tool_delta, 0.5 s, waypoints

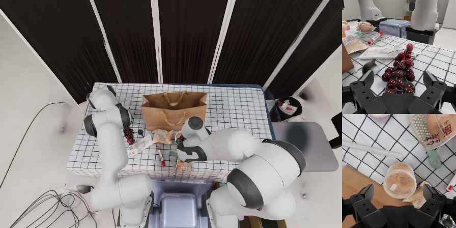R 76 1051 443, -8 98 20, -81 5 -58, 85. L -325 1137 551, 50 33 -80, -85 0 -52, 85. Camera 1182, -1 86 50, 100 1 0

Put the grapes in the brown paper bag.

R500500500 L484500517500498500500
